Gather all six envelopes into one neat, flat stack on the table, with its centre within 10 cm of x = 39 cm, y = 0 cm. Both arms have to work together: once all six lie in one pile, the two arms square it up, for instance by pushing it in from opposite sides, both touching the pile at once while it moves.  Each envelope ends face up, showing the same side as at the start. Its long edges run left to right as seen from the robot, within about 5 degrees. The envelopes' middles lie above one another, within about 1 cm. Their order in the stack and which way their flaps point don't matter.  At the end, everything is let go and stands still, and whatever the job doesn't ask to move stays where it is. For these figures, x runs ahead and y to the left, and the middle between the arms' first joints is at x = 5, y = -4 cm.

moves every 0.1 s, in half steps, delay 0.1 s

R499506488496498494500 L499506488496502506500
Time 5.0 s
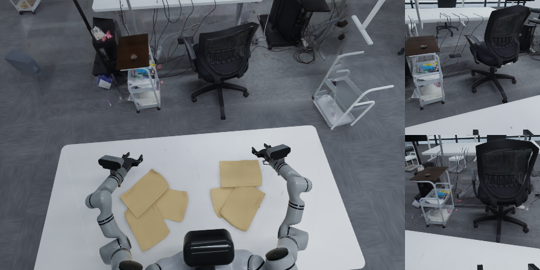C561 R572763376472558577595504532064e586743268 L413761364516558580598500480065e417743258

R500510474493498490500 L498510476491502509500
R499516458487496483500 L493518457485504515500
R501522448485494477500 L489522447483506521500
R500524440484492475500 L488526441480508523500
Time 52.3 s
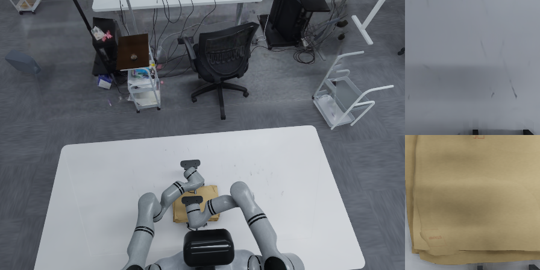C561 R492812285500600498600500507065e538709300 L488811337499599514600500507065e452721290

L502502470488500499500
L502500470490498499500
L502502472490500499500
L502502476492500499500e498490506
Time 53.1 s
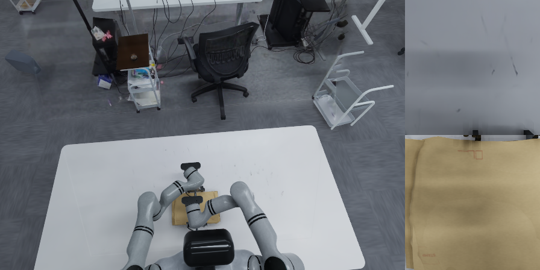C561 R492812285500600497600500507065e538709300 L489811330500600506600500507065e451719291

R500500498 L498500498
R500500494 L498500502
R501496490 L500496506
R503492484 L499492510
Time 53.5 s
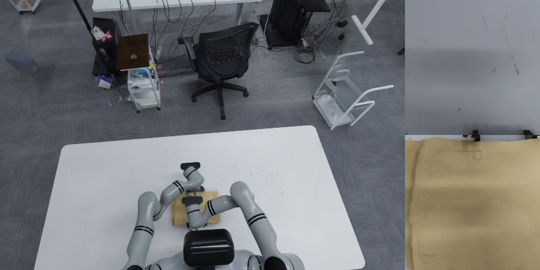C561 R492811284500600498600500507065e538708300 L488811330499600504600500507065e451718291

R501474486 L501474512
R501458490 L501456512
R500444496e507474509 L499442512
R502438498 L499436508
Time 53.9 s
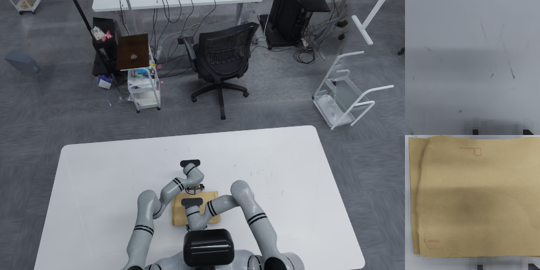C561 R492804281500600497600500507065e538705301 L488804332499600504600500507065e451716292

R514460503502490500500 L488458501498508502500
R526486508502482498500 L476484498498516502500
R539498511500474496500 L462498492498524504500
R547498513500470496500 L453500489498530506500
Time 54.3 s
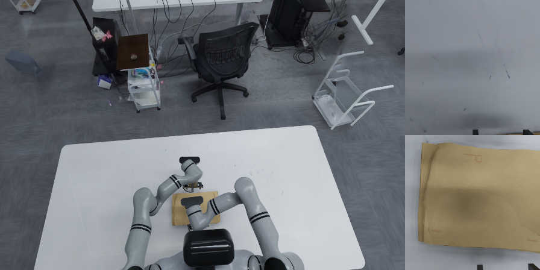C561 R496799283501600498598499520065e541702303 L484799331498600503600502495065e447713293

R549498515500468494500 L451500487497532508500
R547500517500468494500 L453500487498532506500
R545500515498468494500 L455500485498532506500
R545498515498468496500 L453498485498532506500
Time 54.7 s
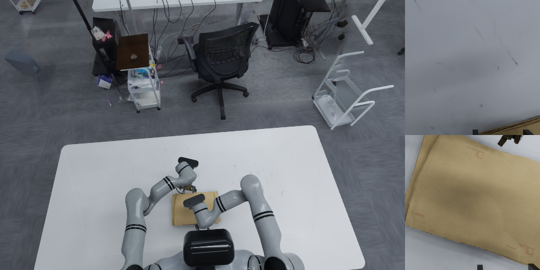C561 R505799286506600499590495544065e547700304 L475799328495600503595506471065e440714293

R541498517498468496500e534500506 L457498483496534506500
R539498519498468496500e530504504 L459500481495532508500
R537498518496468494500 L461500479496532506500
R537498520496468494500 L463498480496532506500
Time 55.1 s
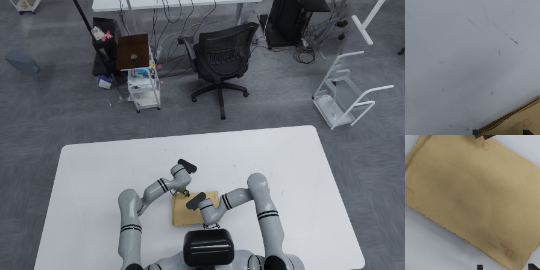C561 R514799290510600500573493568065e553699305 L467799324490600502583509445065e432713292

R537500522498470494500 L461498481496532506500
R535500522498470496500 L467498480494534506500
R531498522496468496500 L467498478494532506500
R529498522496468494500 L469498476494532506500
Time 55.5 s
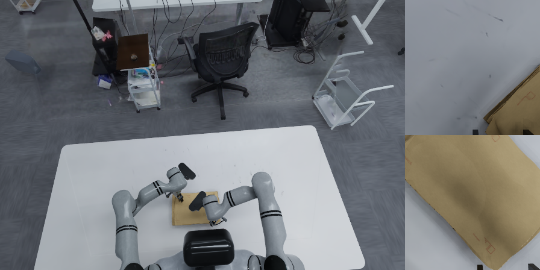C561 R520799294513599500556492582065e556698306 L461799320487599501568509428065e428713291

R527500524496470494500e518508499 L472500474494532506500
R526500526494470494500e520510499 L474500474494532506500
R526500528494470494500 L476498472494532506500
R522498528494470496500 L476498472492532505500
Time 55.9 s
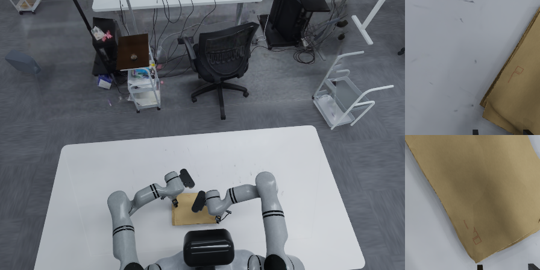C561 R525799300517598501531494595065e559698306 L456799314483599500545508411065e424712290

R522498528494468496500 L478498472492534505500
R520498527494470494500 L480498473492532505500
R518500529494470494500 L482500469492532505500
R516498531494468494500e504508498 L484502469492532505500
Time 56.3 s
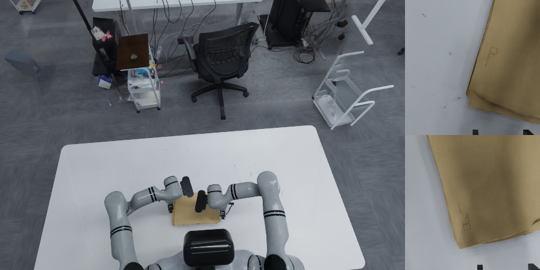C561 R529799305521598501510497599065e560698306 L453799309480598499525504403065e422711290

R512506525496476496500e504516498 L488510473494526506500
R507516514496484498500 L491516481496518504500
R503516508496486498500 L495518488496514502500
R501512508496490498500 L499514490496510500500
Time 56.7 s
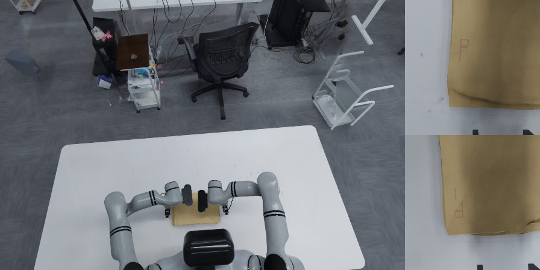C561 R531800310523597502494499600064e560700306 L451801305477597498510501400065e421712289

R500512502 L498512494
R498514498 L498514498
R496516496 L500516500
R498516498e504522496 L500516500
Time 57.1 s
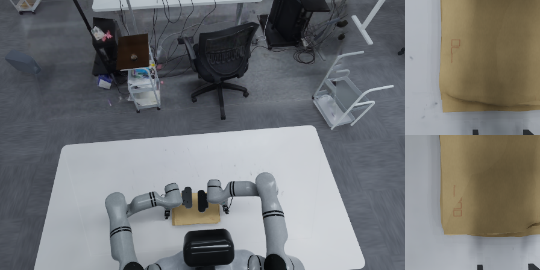C561 R531803310524597502493500600064e559702305 L451804304477597498508500400065e421713289

R498512498e506520496 L500510500
R500506496 L500504500
R498502496
hold
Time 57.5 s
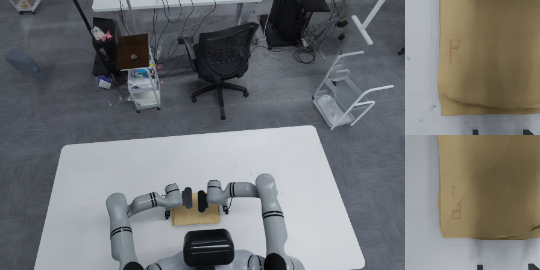C561 R531804310524597502492500600064e560704305 L451805304477597498508500400065e421714288

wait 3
R488510499500500506500 L502510502502500496500
R476520500499500510500 L504520504503500490500
R480524501499500510500 L504524502501500492500
R488522499500500506500 L504522502
R494518500500500506500 L512516501500500494500
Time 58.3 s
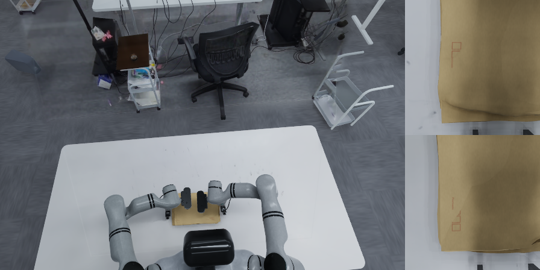C561 R527808310518598501493500600064e561706304 L452810305481598499508500400065e419716287

R490512499499500508500 L518512499501500490500
R492506501499500508500 L518506499501500490500
R492502503501498508500 L516502501501500492500
R490500503501500510500 L520502501501500490500
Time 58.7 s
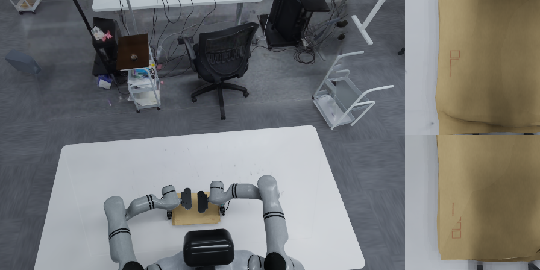C561 R526810310513599501492500600064e563708304 L454811305487599499507500400065e418717286

R490500501499500510500e522508495 L522502501501498490500
R494500504499500508500 L520502501501498490500
R498500500 L520502499501500492500
L514502499
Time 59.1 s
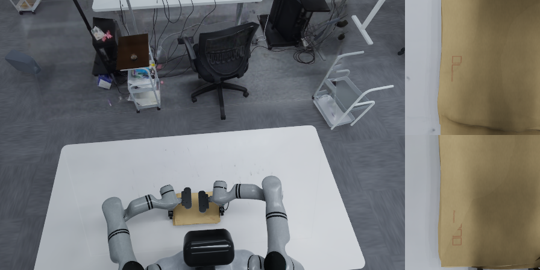C561 R524810309508600500492501600064e566709303 L457811305491600500507500400065e417718285

L512502499
R494500504 L508500499
R490500503 L506500498
R488500501 L504500498
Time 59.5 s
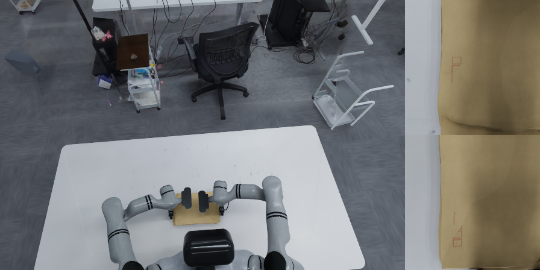C561 R524810310508600500493500600064e566709303 L457811305492600500507501400065e417718285

R488500499 L500500498
R492500499
hold
R502498498 L496500498
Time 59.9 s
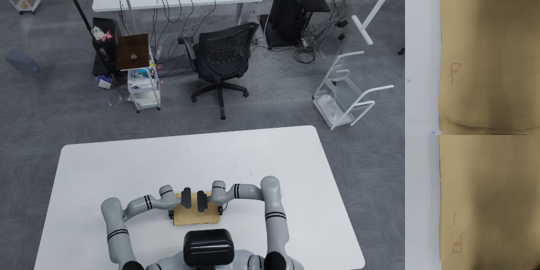C561 R522810310508600500492500600064e565709303 L457811305492600500507501400065e416717284

R506498498 L492500497
R516496501 L486496497
R522494503 L480492497
R528484504 L474478498
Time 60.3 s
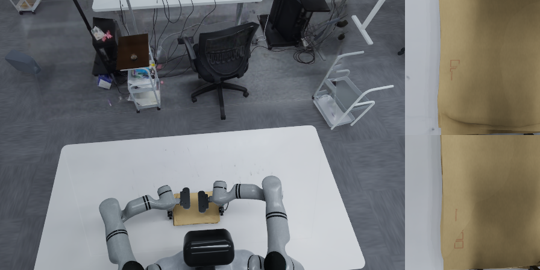C561 R524810310508600500492500600064e567708303 L455811305493600500507500400065e414716283

R532474504 L470468498
R536466506500500504500 L468464500500498496500
R536466506499500508500 L470464498500498494500
R538464506501502508500 L468462500501498492500
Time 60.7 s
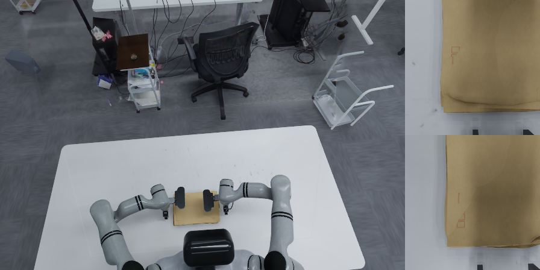C561 R531803310504600500492500600064e577703302 L449803304496600500507500400065e406712280

R540462507501502508500 L470460498501500490500
R538464506499502508500 L470462500501498492500e458482469
R536468506499502508500 L472466498501498492500e466486470
R528474504500502506500e545488479 L478474497500498494500
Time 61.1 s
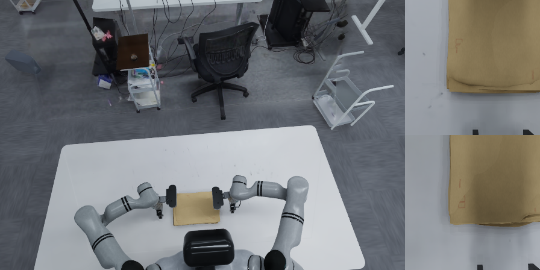C561 R536797311498600500492500600064e586699300 L445797304502600500507500400065e400708276

R524480504500502504500 L480478497
R516490501 L492488499
R510496501 L496496500
R502500498
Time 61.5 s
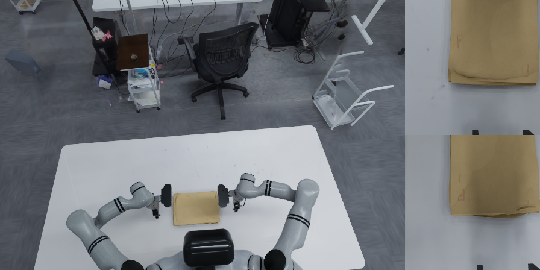C561 R539794311496600500493500600064e591698297 L443794304503600500507500400065e397706274

hold
hold
hold
hold
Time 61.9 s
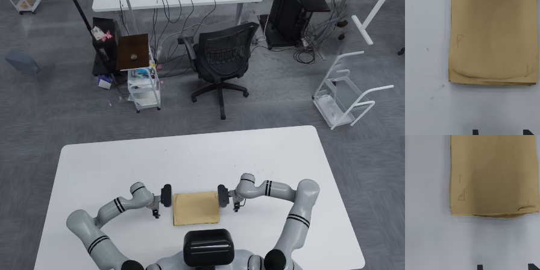C561 R539794311496600500493500600064e591697297 L443794304503600500507500400065e397706274

hold
hold
hold
hold
